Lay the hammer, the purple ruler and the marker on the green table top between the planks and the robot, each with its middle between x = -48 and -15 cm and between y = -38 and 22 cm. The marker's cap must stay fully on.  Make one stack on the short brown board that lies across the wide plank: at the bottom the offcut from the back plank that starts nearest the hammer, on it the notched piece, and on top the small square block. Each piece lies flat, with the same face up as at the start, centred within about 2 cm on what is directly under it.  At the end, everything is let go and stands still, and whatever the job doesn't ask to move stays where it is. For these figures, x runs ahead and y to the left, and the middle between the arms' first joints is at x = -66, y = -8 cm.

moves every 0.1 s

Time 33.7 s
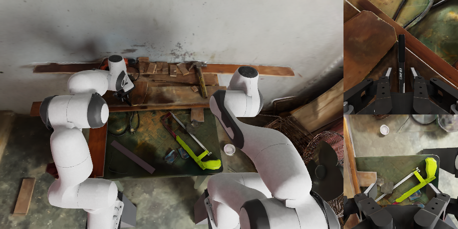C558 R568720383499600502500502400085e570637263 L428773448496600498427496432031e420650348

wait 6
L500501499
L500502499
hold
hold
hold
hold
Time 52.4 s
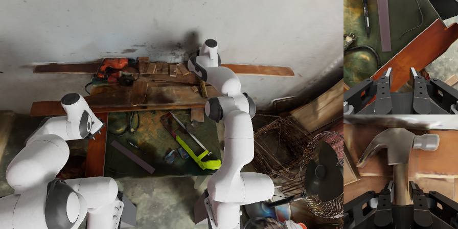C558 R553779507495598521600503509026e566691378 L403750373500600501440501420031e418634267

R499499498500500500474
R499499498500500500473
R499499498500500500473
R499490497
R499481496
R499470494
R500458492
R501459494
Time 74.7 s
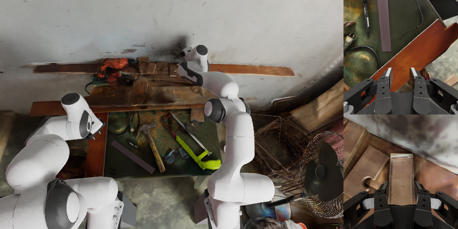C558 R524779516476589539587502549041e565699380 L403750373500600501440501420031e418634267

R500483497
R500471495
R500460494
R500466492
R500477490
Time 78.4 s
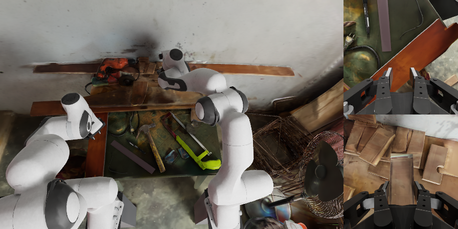C558 R491764493480589541595508529041e552672369 L403750373500600501440501420031e418634267

R478490466501509495490
R478491466501509495490
R477491467501510495490
R477492468501510496490
R477492468502510496490
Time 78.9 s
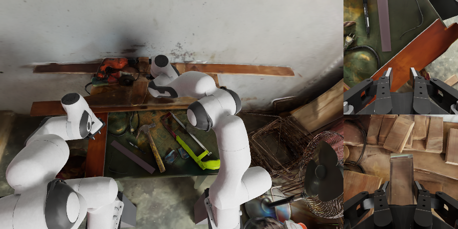C558 R475763479485590542598508518041e542667362 L403750373500600501440501420031e418634267

R478492469501510496490
R479492469501510496490
R479492470501510495490
R479492470501510495490
R479491470501510495490
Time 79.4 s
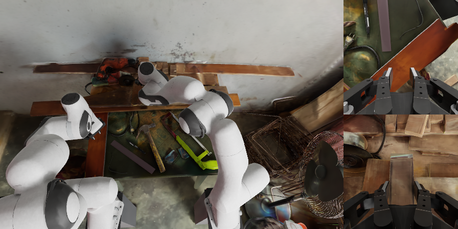C558 R460764467489590542599508508041e533665356 L403750373500600501440501420031e418634267

R480491472501510495490
R491491481501508495490
R495494485502506495490
R499496490502505495490
R500498491502504495490
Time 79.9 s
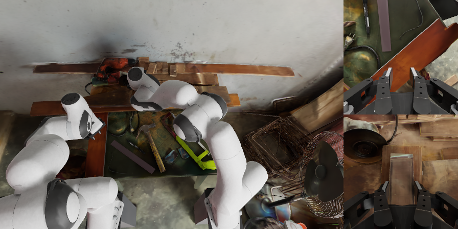C558 R451764458492590542600508501041e528664352 L403750373500600501440501420031e418634267

R502498494502503495490
R504502497503502495490
R507504500503502495490
R508506501503502495490
R507507502503502496490
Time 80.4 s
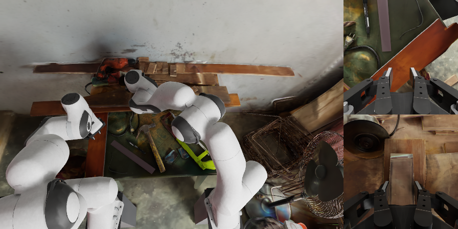C558 R449766455494591542600507500041e526665351 L403750373500600501440501420031e418634267

R507504504503501496490
R507504505503501496490
R507504506503501497490
R507505506503501497490
R506503507503501497490
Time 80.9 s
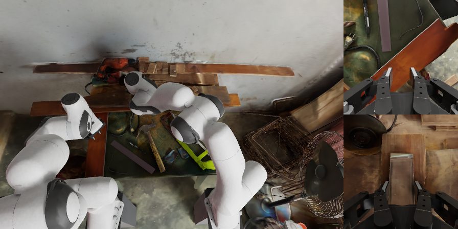C558 R450769455495591541600506499041e526666351 L403750373500600501440501420031e418634267

R505501507504501497490
R505498508504500497490
R505497508504500497490
R505497508504500497490
R505497508504500497490
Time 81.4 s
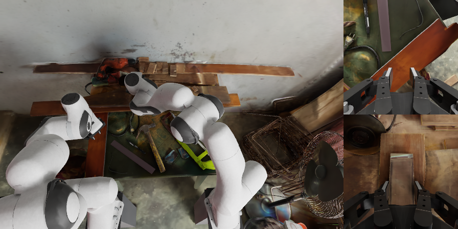C558 R451770455496591542600505499041e525666351 L403750373500600501440501420031e418634267

R504497506503501498490
R501498504
R500498503
R499499502
R499499502
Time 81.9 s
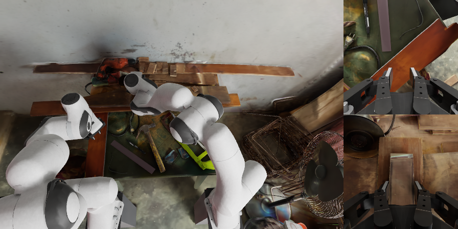C558 R451769456497590544600504499041e525666351 L403750373500600501440501420031e418634267

hold
hold
hold
hold
hold
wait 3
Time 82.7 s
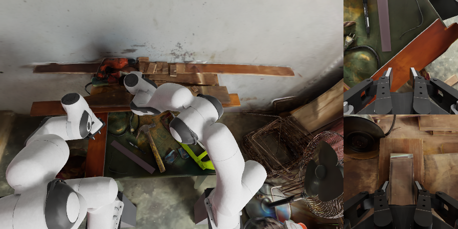C558 R451769457497590544600504499041e525666351 L403750373500600501440501420031e418634267

R501500499500500500521
R501500499500500500521
R501500499500500500521
R501500499500500500514
R503490500500500500506
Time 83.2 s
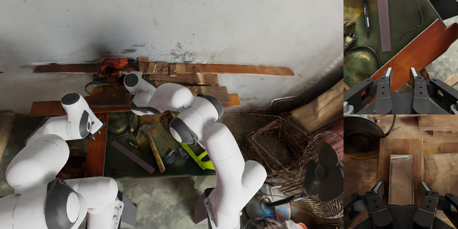C558 R451769457497590544600504499062e525666351 L403750373500600501440501420031e418634267

R504479501
R514475508
R525473514
R535480519
R540488521497498499500
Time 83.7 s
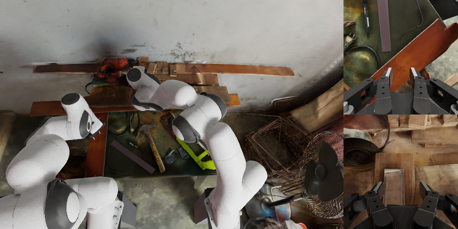C558 R457763463498588547600504497062e528664352 L403750373500600501440501420031e418634267

R540495520495498500500
R537499517494498500500
R534500516494498501500
R531500517494498502500
R530500518494498502500
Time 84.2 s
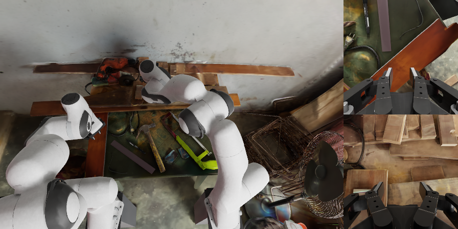C558 R473762473500590544600502497062e535664356 L403750373500600501440501420031e418634267

R530501520494498502500
R529502521495497502500
R528504523495497502500
R528505523495497502500
R527505524495498503500
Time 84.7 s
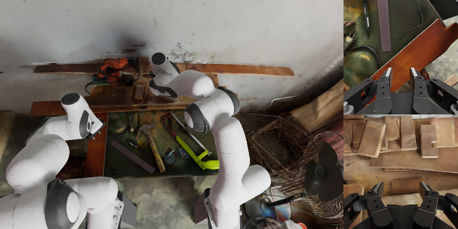C558 R487762483500591541600501497062e541666361 L403750373500600501440501420031e418634267

R527505525495498503500
R527504525495498503500
R525504524495497503500
R520504521496497503500
R515503518496497503500
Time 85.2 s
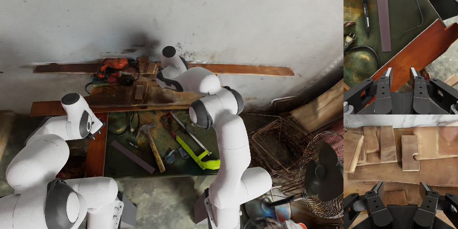C558 R500763492501592538600500496062e546670366 L403750373500600501440501420031e418634267

R505503511497497503500
R502502509497497504500
R500502507497497504500
R501502507497497504500
R502502507497498503500
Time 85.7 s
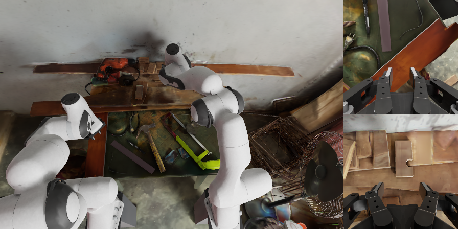C558 R504763496501593538600500497062e547673368 L403750373500600501440501420031e418634267

R502502506497498503500
R501502506497498503500
R501501506497497504500
R501501505497497504500
R499501503497497504500
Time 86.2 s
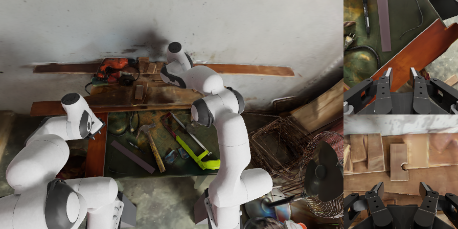C558 R507764498501593537600500496062e548675369 L403750373500600501440501420031e418634267

R496501502497497504500
R494501500498497504500
R492501499498497504500
R493501499498498504500
R493501499498498503500
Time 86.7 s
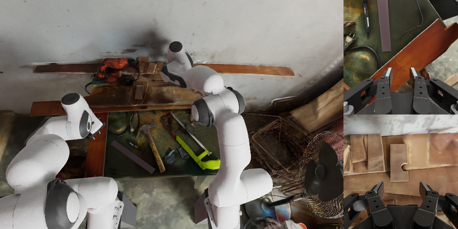C558 R507764498500593536600501497062e549675369 L403750373500600501440501420031e418634267

R495501500498498503500
R497501500
hold
hold
hold
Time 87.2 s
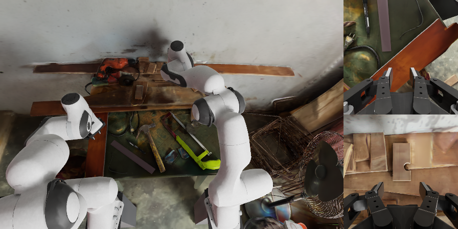C558 R506764499497594535600504499062e549676370 L403750373500600501440501420031e418634267

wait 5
R501509504
R501518507500499499500
R501526511
R501528512
R501525513
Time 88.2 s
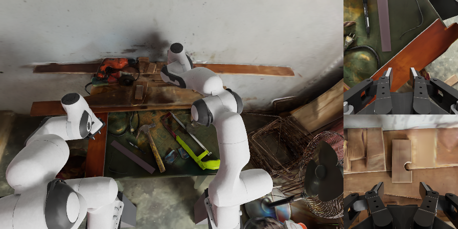C558 R506771500497594533600503499062e549681372 L403750373500600501440501420031e418634267

R501516511
R501511511
R500508510
R500507509
R500508507
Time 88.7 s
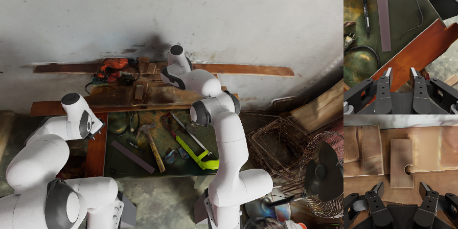C558 R506776502497594533600504499062e548687374 L403750373500600501440501420031e418634267

R500508507
R500509506
R500508506
R500506505
R500503504
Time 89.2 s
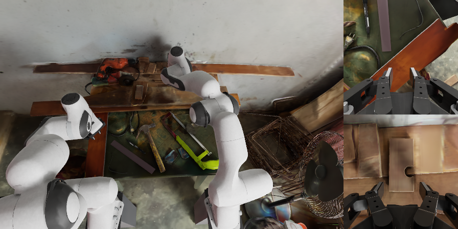C558 R506779503497594534600504499062e548690375 L403750373500600501440501420031e418634267

R500500503
R500499503
R500499502
hold
hold
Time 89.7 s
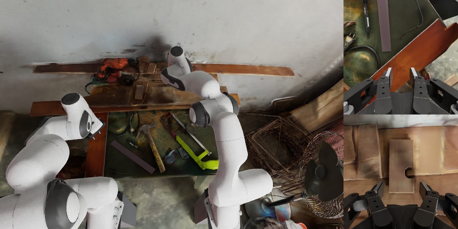C558 R506779504497594534600504500062e548691375 L403750373500600501440501420031e418634267

hold
hold
hold
hold
hold
hold
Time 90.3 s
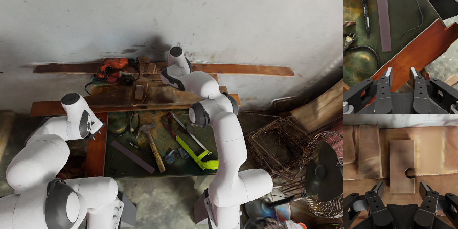C558 R506779504497594534600503500062e548691375 L403750373500600501440501420031e418634267

hold
hold
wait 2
R500500500500500500460
R500499500500500500460
R500499500500500500460
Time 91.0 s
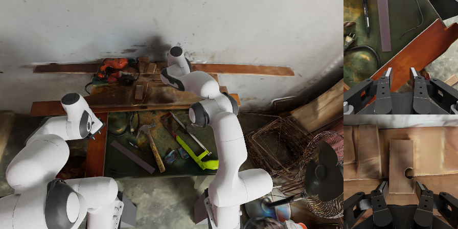C558 R506779504497594534600503500046e548691375 L403750373500600501440501420031e418634267

R500499500500500500460
R500500500500500500460
R500500500500500500460
R500491499500500500460
R500482497
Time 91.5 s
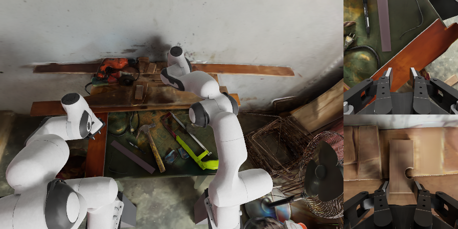C558 R506778504497594535600503500041e548691375 L403750373500600501440501420031e418634267

R500471496
R500461493
R501467492
R501477490
R501489489
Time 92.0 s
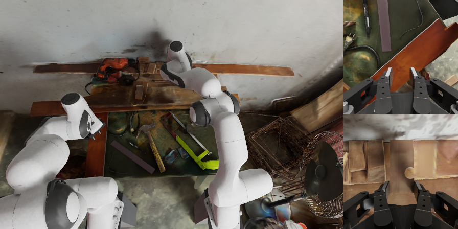C558 R506768506497593536600503500041e548687374 L403750373500600501440501420031e418634267

R501497488
R500500488
R500499489
R500498491
R500498492
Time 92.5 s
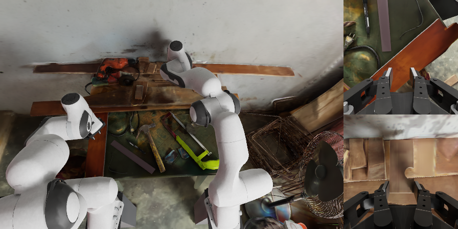C558 R506768504498594535600502500041e548685373 L403750373500600501440501420031e418634267

R500500494
R501502496
R501503499
R501503501
R501502502
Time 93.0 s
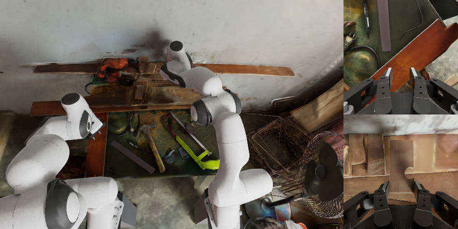C558 R506768502498594534600503500041e549683373 L403750373500600501440501420031e418634267

R500500503
R499500503
R498500503
R498500503
R499500503
R499500502
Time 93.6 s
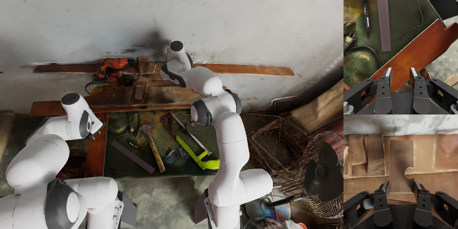C558 R506768502497594534600503500041e548683373 L403750373500600501440501420031e418634267

R500501502
R500501502
R500501502
R492498495
R484496488
R474493478
R468490469
R467488463
R468486460
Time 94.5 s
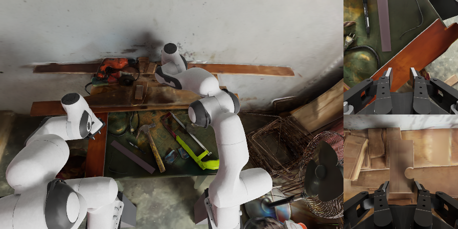C558 R495766496495594535600505501041e545679370 L403750373500600501440501420031e418634267

R472486459
R475487459
R476488459
R477490460
R477491460
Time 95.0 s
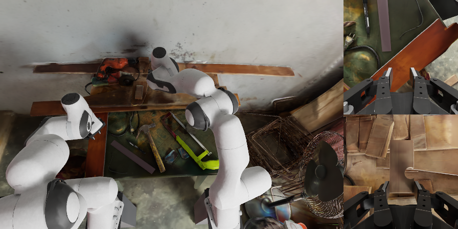C558 R481763483495594534600505501041e541671364 L403750373500600501440501420031e418634267

R477492461
R478493462500502498490
R478493463
R478493464
R478492464
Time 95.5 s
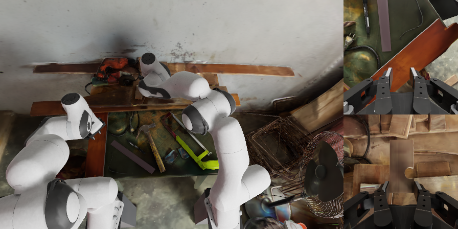C558 R467761470494594533600506501041e537666359 L403750373500600501440501420031e418634267

R478492464
R478492465
R478493465
R480494467
R490495475
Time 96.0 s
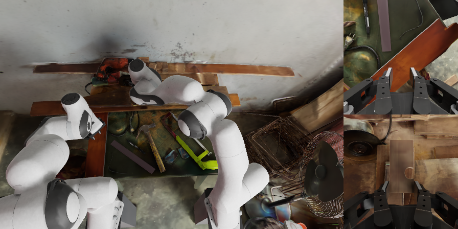C558 R454760458494594533600506501041e532663354 L403750373500600501440501420031e418634267

R494498479500502498490
R498501483500502498490
R499502484500502498490
R501502488501502497490
R502504490501502497490
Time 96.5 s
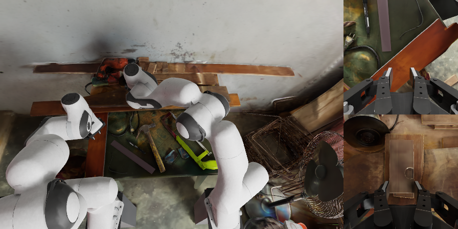C558 R450761452494594533600506500041e530662352 L403750373500600501440501420031e418634267

R504505493501502498490
R506507495
R506508497
R507509499
R506510500
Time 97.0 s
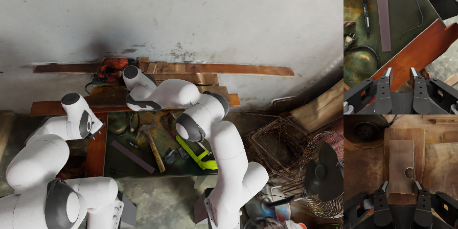C558 R450764450495595532600506500041e530663351 L403750373500600501440501420031e418634267

R505511501
R504508502
R504506502
R504504502
R504502502
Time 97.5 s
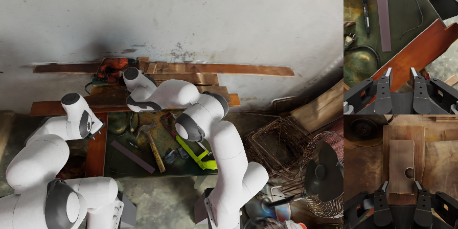C558 R450766450495595532600506499041e529663352 L403750373500600501440501420031e418634267

R504502502
R504502502
R503502501
R502502501
hold
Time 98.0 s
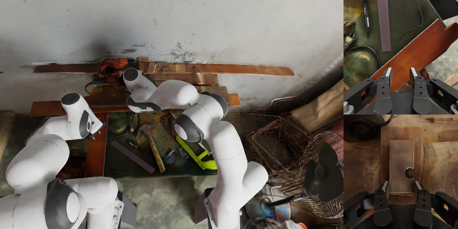C558 R451766450496594534600505499041e529663351 L403750373500600501440501420031e418634267

hold
hold
hold
hold
R500500500500499500521
R500500500500499500521
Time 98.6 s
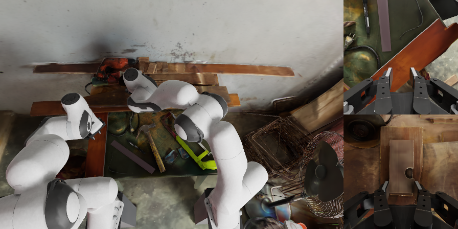C558 R451766450496594534600504499045e529663351 L403750373500600501440501420031e418634267

R500500500500500500521
R500500500500500500515
R503489500500500500506
R505479501
R519475503
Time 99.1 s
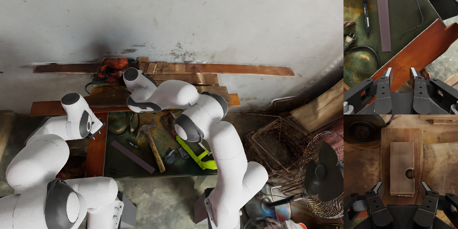C558 R451765451496594534600505499063e529662351 L403750373500600501440501420031e418634267

R532474505
R546481505497496499500
R553488504496493498500
R553494501494491499500
R550497498493490500500
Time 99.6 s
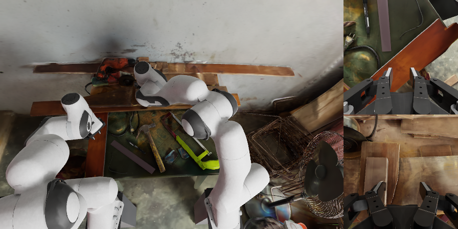C558 R467761457497594534600502503063e537658351 L403750373500600501440501420031e418634267

R546498496493490501500
R544498495493489502500
R543497495493489502500
R544496496494489502500
R544495497494489502500
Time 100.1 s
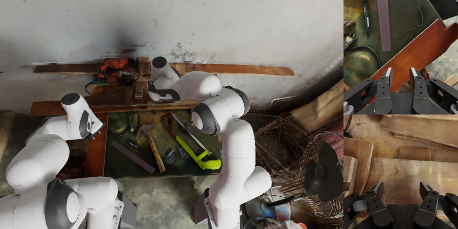C558 R485762461495596528599501514063e546655353 L403750373500600501440501420031e418634267

R543495497494489502500
R542496497494489502500
R542496497494490502500
R541496496494490502500
R541496496493489501500
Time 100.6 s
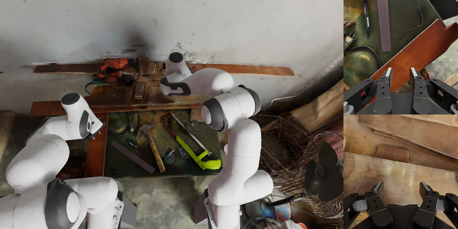C558 R503763465493597523597501525063e555653355 L403750373500600501440501420031e418634267

R541496496493489501500
R541495496493489501500
R541495497493489502500
R541495497492489502500
R540495498492489502500
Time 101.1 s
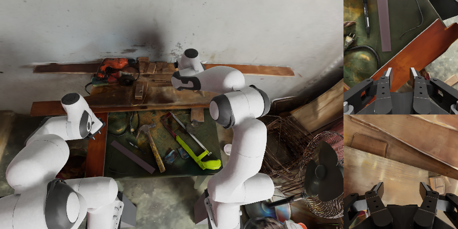C558 R522764468493598517593500536063e563653356 L403750373500600501440501420031e418634267

R539494500493489502500
R534494502493490502500
R528495502494491503500
R521496503494492503500
R509497502495493504500
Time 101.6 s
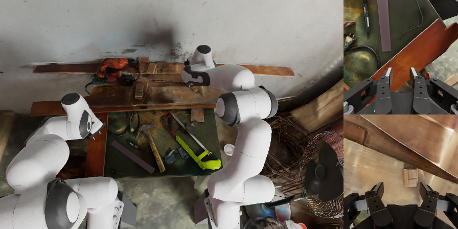C558 R538764469494599512589500545063e568653357 L403750373500600501440501420031e418634267

R504498502495494504500
R502498502496495505500
R502498502496495505500
R503498502496496505500
R503498502496496504500
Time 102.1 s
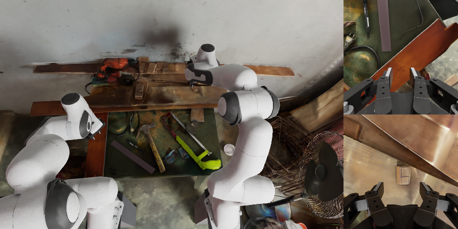C558 R543764470494599510588500548063e570654358 L403750373500600501440501420031e418634267

R501498502496496504500
R501497502496496504500
R501497502496496505500
R499497502496497505500
R496497502497497505500
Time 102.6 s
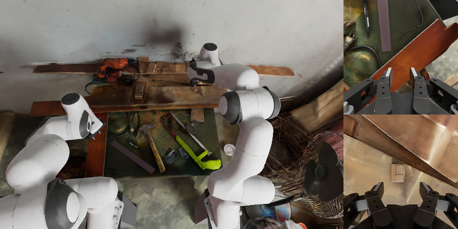C558 R546764471494599509587500550063e571655358 L403750373500600501440501420031e418634267

R493497501497497505500
R491497500497498505500
R491497500497498505500
R491497500497498505500
R494497501498498504500
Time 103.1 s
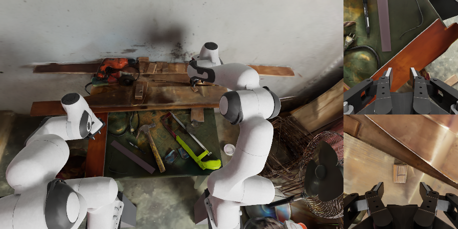C558 R545764471492599507586504551063e572655359 L403750373500600501440501420031e418634267

R497498501
hold
hold
hold
hold
